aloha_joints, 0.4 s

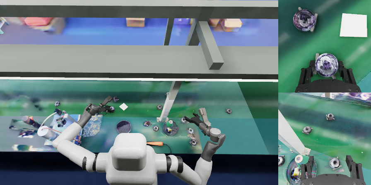R joints -20 42 55 -116 13 58 70, 369 -436 218, 76 32 -57, 37 -93 -3, 72. L joints -51 60 67 -91 -59 43 -16, 511 240 16, 44 -37 -82, -64 -77 0, 53. Camera -88 -41 1282, 53 1 -85, 2 -100 0
[-0.894, 1.044, 1.163, -1.586, -1.033, 0.744, -0.274, 0.74, -0.353, 0.736, 0.955, -2.025, 0.223, 1.009, 1.224, 1.00]

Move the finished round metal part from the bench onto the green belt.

[-0.910, 1.045, 1.153, -1.595, -1.044, 0.773, -0.269, 1.00, -0.353, 0.736, 0.955, -2.025, 0.223, 1.009, 1.224, 1.00]
